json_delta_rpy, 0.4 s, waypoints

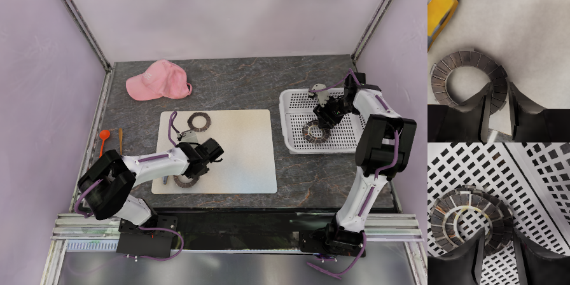R 443 -300 36, 25 42 -87, 86 -51 0, 35. L 209 168 25, 43 24 -87, 44 -90 -3, 20. Camera -133 5 945, 44 10 -89, 11 -99 -6

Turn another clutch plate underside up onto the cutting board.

{"right": {"position": {"x": -0.8, "y": 1.7, "z": -5.2}, "rotation": {"roll": 0.5, "pitch": 0.2, "yaw": 0.4}}, "left": {"position": {"x": 0.3, "y": 0.7, "z": 1.3}, "rotation": {"roll": -0.2, "pitch": -0.2, "yaw": 0.3}, "grip": 0.00}}
